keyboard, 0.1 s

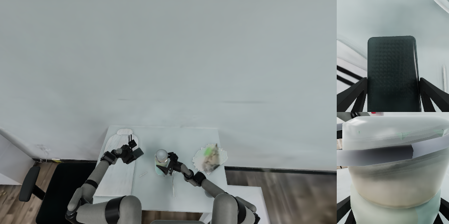R -72 999 482, -92 3 38, 39 0 92, 80. L -264 1076 560, 48 82 32, 55 0 -83, 64. Camera 1180, -2 75 66, 100 3 0

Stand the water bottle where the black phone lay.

R> d10 s22 q2 x41 L> d21 f7 w6 x41
